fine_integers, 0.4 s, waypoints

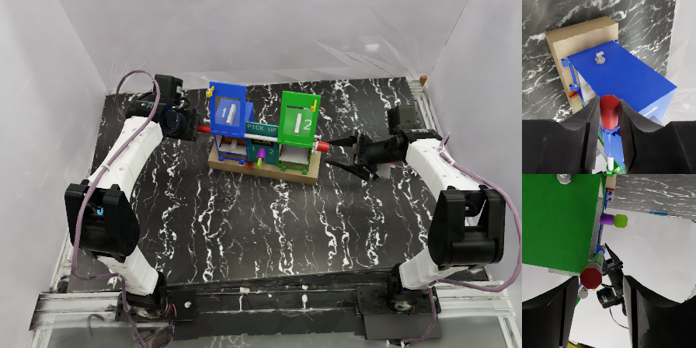R 334 -157 193, 27 73 -63, -96 21 -17, 48. L 424 197 200, 55 -4 -83, 81 -19 55, 18. Camera -184 18 967, 51 1 -86, -2 -100 -3
33383,-15735,19321,-15128,17342,5241,4845,42391,19669,19970,20746,16917,5895,1761

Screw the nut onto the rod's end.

34808,-15966,19293,-15500,14789,1186,4772,42412,19716,19976,20705,16985,5901,524
